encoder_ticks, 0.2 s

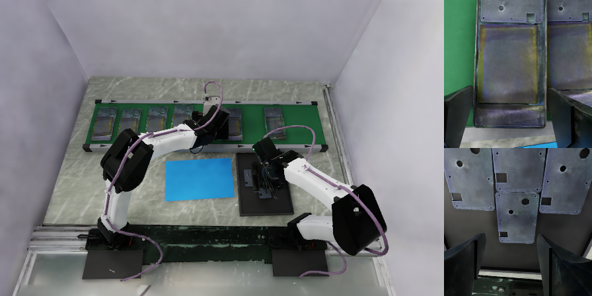R joints 30 72 39 -43 5 25, 176 -204 42, 24 4 -97, 8 -100 -2, 60. L joints -45 117 83 -13 -29 -31, 407 -9 75, 76 -8 -65, -5 -100 6, 80. Camera -181 -15 962, 49 -3 -87, -1 -100 3
2390,2870,2495,1553,2109,2334,60,1534,3380,2988,1903,1716,1696,80

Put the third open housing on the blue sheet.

2381,2863,2500,1550,2127,2332,60,1540,3374,2979,1922,1650,1724,62
